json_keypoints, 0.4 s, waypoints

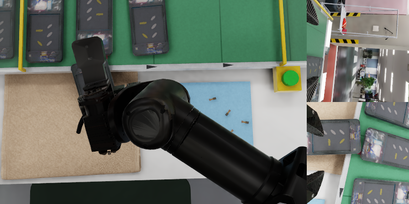R 458 -92 76, 33 7 -94, 21 -98 0, 70. L 497 362 165, 100 9 -4, 9 -99 8, 95. Camera 341 -201 840, 12 2 -99, -2 -100 -3
{"right": {"points": [417.6, -100.2, 189.2, 448.4, -48.1, 76.3, 466.8, -135.9, 76.5]}, "left": {"points": [377.2, 350.9, 169.2, 501.9, 304.6, 169.1, 491.5, 418.4, 160.4]}}

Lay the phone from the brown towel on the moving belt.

{"right": {"points": [403.1, -92.5, 187.1, 436.6, -28.6, 75.4, 461.3, -140.5, 77.6]}}
